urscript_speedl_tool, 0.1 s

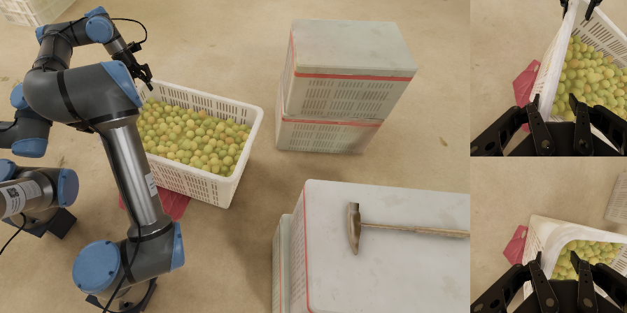R -367 789 881, 38 89 -27, 92 -40 -3, 57. L -444 785 670, 38 85 35, 92 -40 -2, 57. Camera 1073, 0 82 57, 100 0 0

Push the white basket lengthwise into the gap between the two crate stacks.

speedl(in_tool([-0.003, -0.001, 0.002, 0.00, 0.00, 0.00]), a=5) # right
rq_move(91) # right
speedl(in_tool([-0.003, 0.001, -0.001, 0.00, 0.00, 0.00]), a=5) # left
rq_move(91) # left
